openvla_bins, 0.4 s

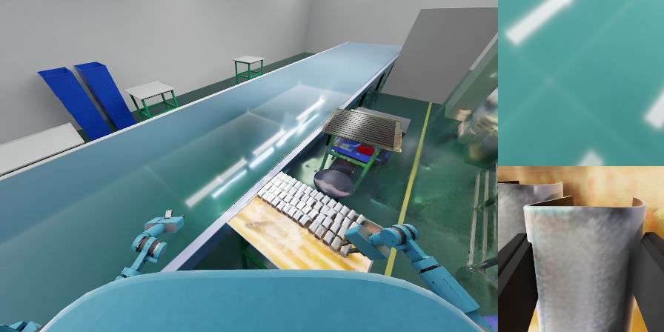R 478 391 815, -20 55 81, 70 66 -27, 36. L -393 275 909, 1 -1 100, 100 -3 -1, 72. Base. Camera 905, -3 -73 -68

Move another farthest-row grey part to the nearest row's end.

128 131 131 128 128 128 114 128 128 128 128 128 128 255 128 128 128
